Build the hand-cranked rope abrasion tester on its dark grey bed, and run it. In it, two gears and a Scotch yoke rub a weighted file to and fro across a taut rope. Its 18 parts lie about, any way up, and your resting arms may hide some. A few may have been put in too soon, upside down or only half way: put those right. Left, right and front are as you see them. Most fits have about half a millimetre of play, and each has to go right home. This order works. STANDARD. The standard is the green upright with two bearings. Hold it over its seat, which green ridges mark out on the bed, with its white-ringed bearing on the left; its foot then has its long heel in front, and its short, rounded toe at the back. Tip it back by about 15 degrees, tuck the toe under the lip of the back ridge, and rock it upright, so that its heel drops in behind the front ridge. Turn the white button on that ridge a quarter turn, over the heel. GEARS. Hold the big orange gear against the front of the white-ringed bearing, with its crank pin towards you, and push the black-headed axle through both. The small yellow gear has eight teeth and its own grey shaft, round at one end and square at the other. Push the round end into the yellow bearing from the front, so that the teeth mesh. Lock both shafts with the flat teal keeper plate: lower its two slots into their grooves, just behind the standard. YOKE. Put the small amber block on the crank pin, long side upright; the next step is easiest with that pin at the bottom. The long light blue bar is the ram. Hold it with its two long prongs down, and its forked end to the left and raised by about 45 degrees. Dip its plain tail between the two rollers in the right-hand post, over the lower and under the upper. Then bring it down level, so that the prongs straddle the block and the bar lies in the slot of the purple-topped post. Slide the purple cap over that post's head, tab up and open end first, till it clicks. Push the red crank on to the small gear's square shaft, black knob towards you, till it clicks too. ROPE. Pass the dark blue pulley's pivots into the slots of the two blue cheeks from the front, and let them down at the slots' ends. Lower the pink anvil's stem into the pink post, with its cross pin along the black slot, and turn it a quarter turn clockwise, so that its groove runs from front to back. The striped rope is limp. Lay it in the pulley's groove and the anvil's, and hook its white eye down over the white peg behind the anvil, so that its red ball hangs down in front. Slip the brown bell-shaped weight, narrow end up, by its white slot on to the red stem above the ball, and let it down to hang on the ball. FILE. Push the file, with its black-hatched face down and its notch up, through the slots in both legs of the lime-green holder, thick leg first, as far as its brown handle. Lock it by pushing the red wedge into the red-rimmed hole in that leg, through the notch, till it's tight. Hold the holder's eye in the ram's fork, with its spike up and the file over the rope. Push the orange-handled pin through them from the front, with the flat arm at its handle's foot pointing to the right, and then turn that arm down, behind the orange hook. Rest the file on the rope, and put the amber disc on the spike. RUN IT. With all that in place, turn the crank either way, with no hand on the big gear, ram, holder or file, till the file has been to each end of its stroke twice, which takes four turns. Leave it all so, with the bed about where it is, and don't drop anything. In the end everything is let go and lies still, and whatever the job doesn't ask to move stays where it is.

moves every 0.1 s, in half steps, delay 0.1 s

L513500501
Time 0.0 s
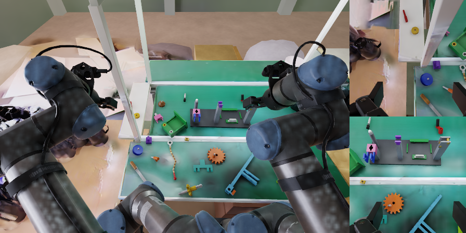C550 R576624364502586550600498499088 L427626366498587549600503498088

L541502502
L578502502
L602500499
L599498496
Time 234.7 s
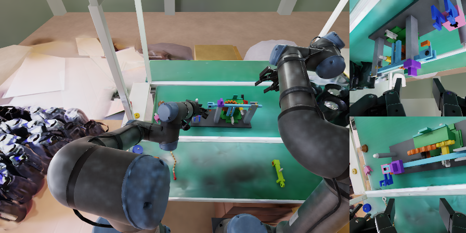C550 R603648419449584516580554472059 L537668405558557558430499571042

R517540543473540497500
R518542545473542496500
R520546547473546497500
R520548547473548496500
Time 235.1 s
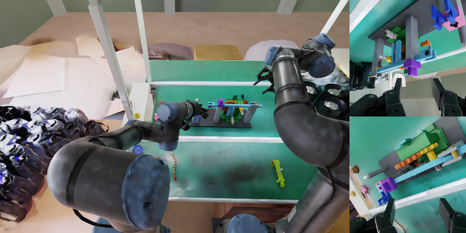C550 R607655427455588514569545444059 L537668405558557558430499571042

R520550549473550496500
R518552549472550494500
R520552549473552496500
R518554549474552495500
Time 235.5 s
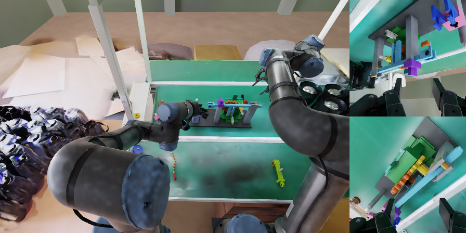C550 R611665435461592511548530418059 L537668405558557558430499571042

R518552549476552495500
R518552547478552492500
R518552545480552494500
R517552543480550494500
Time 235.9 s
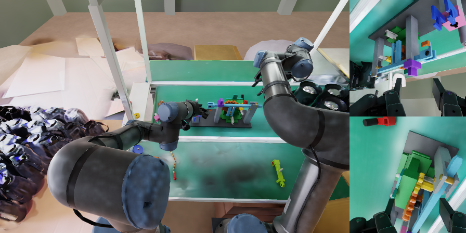C550 R615676445469595509515515402059 L537668405558557558430499571042

R515548542482548493500
R514544540484544493500
R511542534487540495500
R511540532489536496500
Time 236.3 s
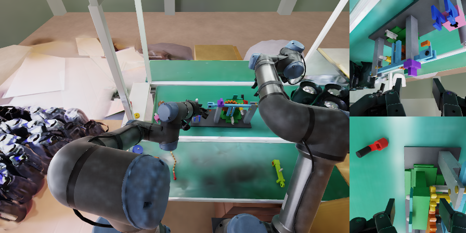C550 R618684452475597508488505401059 L537668405558557558430499571042

R508534529491534496500
R507530525493528495500
R504522520495522495500
R503518514495516497500
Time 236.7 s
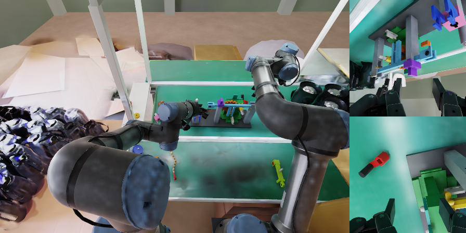C550 R619688455479597507473501404059 L537668405558557558430499571042

R502510508498510498500
R501506504
R498502502
hold
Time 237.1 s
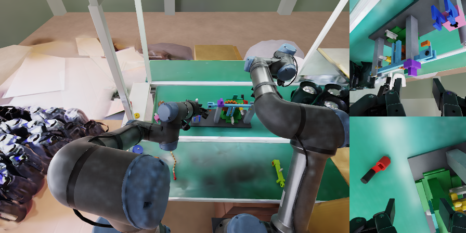C550 R619690456480598507468500405059 L537668405558557558430499571042

hold
hold
R500502502500504500500
R504508507498510498500
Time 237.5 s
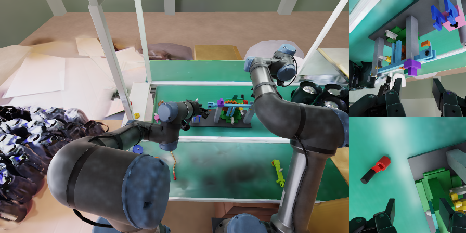C550 R619690456480598507468500405059 L537668405558557558430499571042

R505520515495520497500
R509534523493530495500
R510542529491540494500
R513550534490548492500
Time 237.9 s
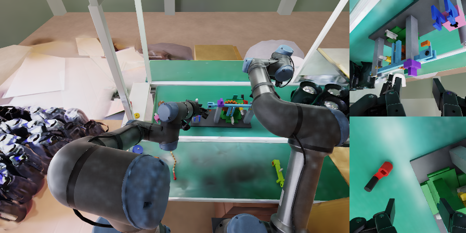C550 R621695460483598507452498412059 L537668405558557558430499571042

R512554538490554492500
R514558538492556491500
R514558538492556491500
R514558536494554491500
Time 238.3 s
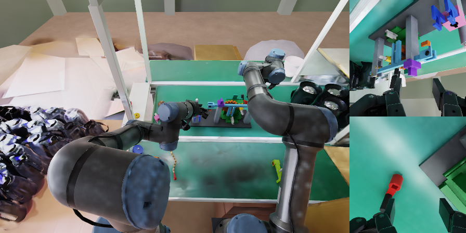C550 R623705467491599505425497433059 L537668405558557558430499571042

R511554534496552491500
R510548531496546493500
R507540525497540495500
R506532517499530496500
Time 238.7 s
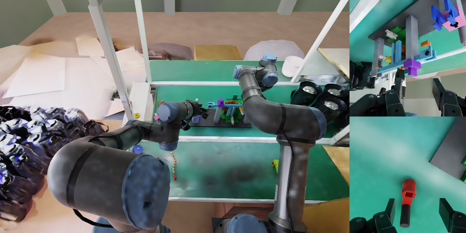C550 R625715473497600505408499461059 L537668405558557558430499571042

R502520510499520496500
R503510504500508498500
R500504502
hold
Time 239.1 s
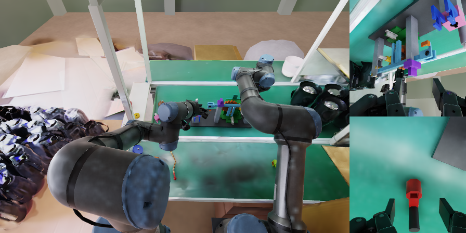C550 R626716474499600505406501467059 L537668405558557558430499571042

hold
hold
hold
R502514498500500500489
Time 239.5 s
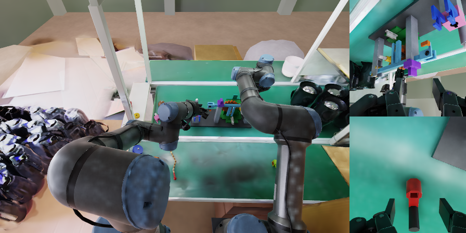C550 R626716474499600504406501467059 L537668405558557558430499571042

R504524497500500500489
R504534497500500500490
R504534497
R504536497
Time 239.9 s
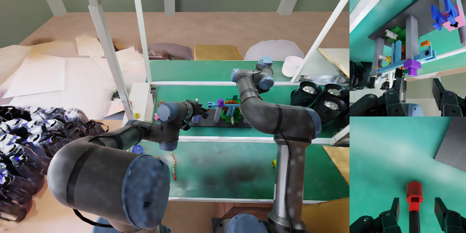C550 R626721474499600505406501467048 L537668405558557558430499571042

R504534497
R502534500
R500534500
R500534502
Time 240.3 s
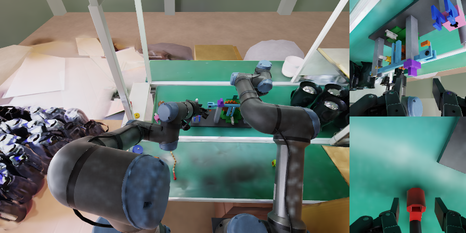C550 R626727474499600505406501467048 L537668405558557558430499571042

R500534500
R500528502
R500516500500500500460
R500506500500500500460
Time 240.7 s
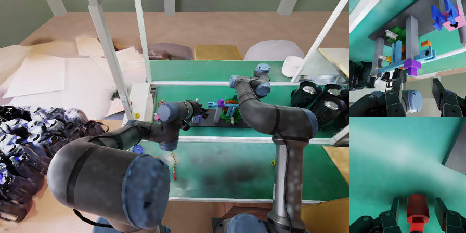C550 R626732474499600504406500467047 L537668405558557558430499571042

R500500500500500500460
R500500500500500500468
R500498500500500500473
R500498500500500500473
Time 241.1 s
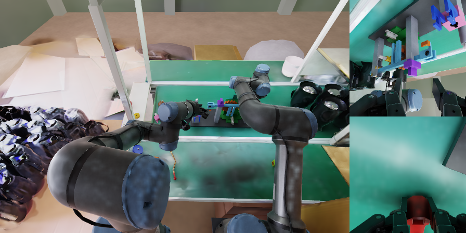C550 R626732474499600504406500467027 L537668405558557558430499571042

R500498500500500500473
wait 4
R500468500
R500436500
R500410492508486500490
R498410482515472501490
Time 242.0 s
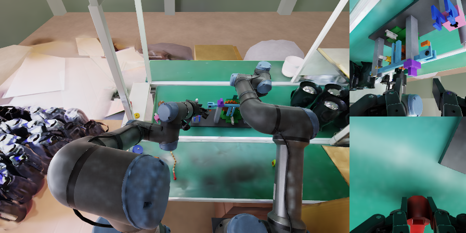C550 R626721473499600506407501462027 L537668405558557558430499571042

R497414468520460500490
R497414464520460498490
R495418458522458497490
R495418456522460495490
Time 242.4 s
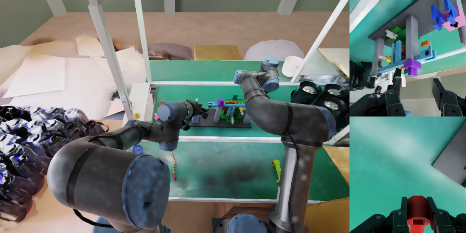C550 R625706466496598519420508440027 L537668405558557558430499571042

R494424452522460495490
R493424448521460494490
R492428444521460494490
R490430441523460491490
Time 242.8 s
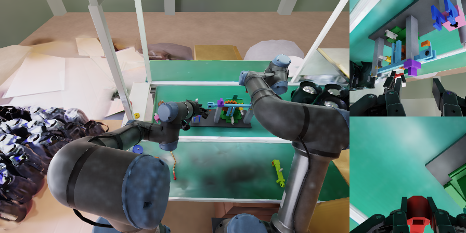C550 R624694458494596529436518426027 L537668405558557558430499571042

R487434437522462489490
R486436435522462487490
R486438431522462487490
R485442430522462487490
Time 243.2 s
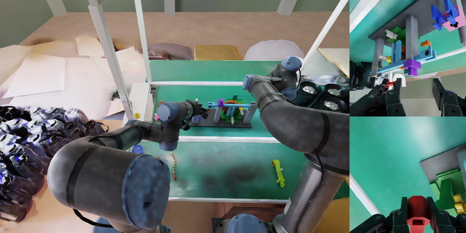C550 R621682447492591540457533416027 L537668405558557558430499571042

R484446426523464485490
R482448426523464483490
R487466446516474487490
R491480467509486492490
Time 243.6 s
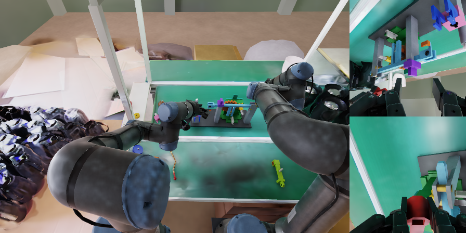C550 R618673433490586550480548414027 L537668405558557558430499571042

R497494484504494497490
R497494486504494497490
R498494488504494497490
R498494488504496497490
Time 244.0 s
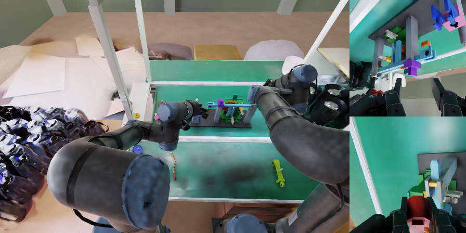C550 R617672431490585552484550415027 L537668405558557558430499571042

R498496490
R498496490504496497490
R500498492
R500496492
